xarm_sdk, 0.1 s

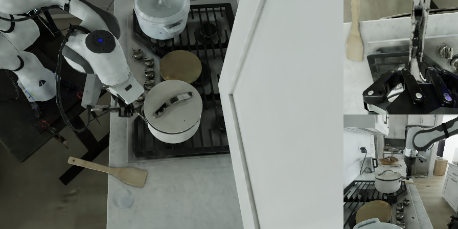R 545 111 145, 4 2 -100, -64 77 -1, 26. Camera 961 -126 983, -31 34 -89, 75 66 -1
arm.set_servo_cartesian([545.3, 111.3, 144.6, -179.5, 2.7, -139.9])
arm.set_gripper_position(255)

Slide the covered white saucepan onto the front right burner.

arm.set_servo_cartesian([545.4, 110.6, 144.8, -179.9, 2.8, -139.6])
arm.set_gripper_position(0)
